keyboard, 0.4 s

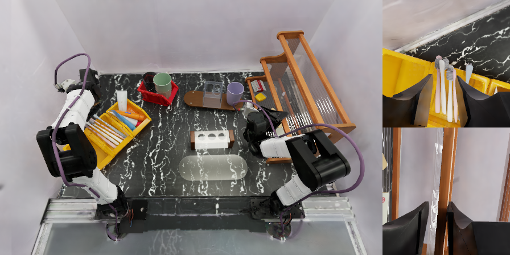R 364 700 470, 68 11 72, 8 -99 7, 25. L -466 696 482, -71 68 18, 36 14 92, 29. Camera 849, -2 86 51, 100 2 0

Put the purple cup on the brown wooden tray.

R> a7 f1 w1 e2 x25 L> x1
